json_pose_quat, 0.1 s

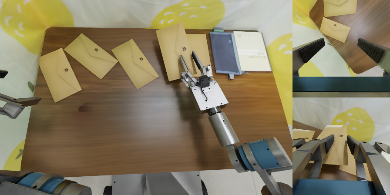R 548 -87 82, 96 15 -24, 20 -96 20, 38. L 416 400 174, 32 -1 -95, -64 -74 -21, 93. Camera 283 108 529, 25 -7 -96, -6 -100 6
{"right": {"position": [0.548, -0.087, 0.082], "rotation": [0.016, 0.773, 0.140, 0.618], "gripper": 0.038}, "left": {"position": [0.416, 0.400, 0.174], "rotation": [0.055, -0.919, 0.360, -0.151], "gripper": 0.093}}

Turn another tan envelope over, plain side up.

{"right": {"position": [0.548, -0.086, 0.083], "rotation": [0.019, 0.770, 0.148, 0.620], "gripper": 0.035}}
